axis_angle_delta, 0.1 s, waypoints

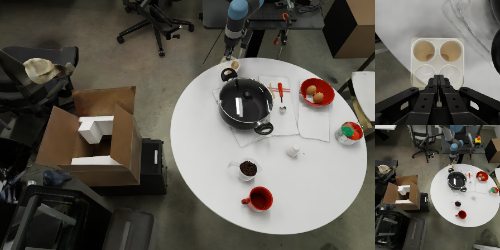R 315 -100 107, 0 0 -100, 91 -41 0, 1. Camera 1234 -305 1106, -47 0 -88, 0 100 0

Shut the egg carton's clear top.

position: -0.5 -0.8 -1.9; rotation: -0.24 0.09 -0.97 0.4; gripper: 0.0
